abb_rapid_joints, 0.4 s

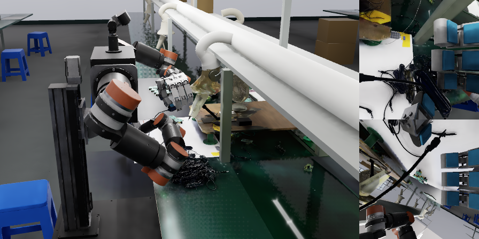R joints 142 -97 0 85 -84 51 -147, 143 50 74, 72 69 -9, 69 -72 0, 33, tips -99 -65 136, -97 -109 134, -73 -127 132, -47 -143 128. L joints -152 -74 -15 100 -102 -14 -128, 276 21 233, 23 -7 -97, 52 -83 18, 5, tips -99 72 132, -89 99 125, -52 94 101, -26 107 90. Camera 42 -1768 838, 13 93 -34, 99 -14 0
T_ROB_R: MoveAbsJ [142.5,-96.6,0.1,84.9,-84.3,50.5,-147.3], vmax, fine, tool0;
T_ROB_R: g_MoveTo 32.9;
T_ROB_R: Set_thumb [-99.0,-65.4,136.0];
T_ROB_R: Set_index [-97.5,-108.8,134.0];
T_ROB_R: Set_middle [-73.1,-127.2,131.9];
T_ROB_R: Set_ring [-46.8,-142.7,128.2];
T_ROB_L: MoveAbsJ [-152.1,-73.9,-14.5,100.1,-101.8,-14.1,-128.1], vmax, fine, tool0;
T_ROB_L: g_MoveTo 5.1;
T_ROB_L: Set_thumb [-99.1,71.7,131.7];
T_ROB_L: Set_index [-88.9,98.8,124.7];
T_ROB_L: Set_middle [-51.9,94.1,100.9];
T_ROB_L: Set_ring [-26.3,107.2,90.5];

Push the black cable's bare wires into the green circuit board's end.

T_ROB_R: MoveAbsJ [142.5,-96.1,0.1,86.1,-84.8,50.4,-146.4], vmax, fine, tool0;
T_ROB_R: g_MoveTo 35.8;
T_ROB_R: Set_thumb [-99.0,-65.6,135.9];
T_ROB_R: Set_index [-97.1,-108.2,133.6];
T_ROB_R: Set_middle [-72.7,-126.6,131.5];
T_ROB_R: Set_ring [-46.5,-142.1,127.9];
T_ROB_L: g_MoveTo 3.5;
T_ROB_L: Set_thumb [-99.5,71.6,131.7];
T_ROB_L: Set_index [-89.3,99.4,125.1];
